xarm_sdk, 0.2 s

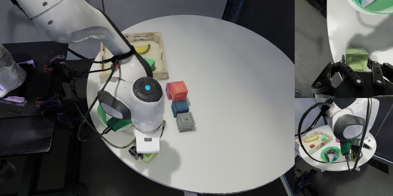R 539 -340 31, 0 0 -100, 76 65 0, 62. Camera 503 -663 783, 6 59 -80, 100 -10 1
arm.set_servo_cartesian([538.5, -339.8, 30.8, -179.9, -0.1, 130.4])
arm.set_gripper_position(600)

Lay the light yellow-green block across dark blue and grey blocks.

arm.set_servo_cartesian([540.5, -340.4, 28.4, -179.9, -0.2, 130.3])
arm.set_gripper_position(211)
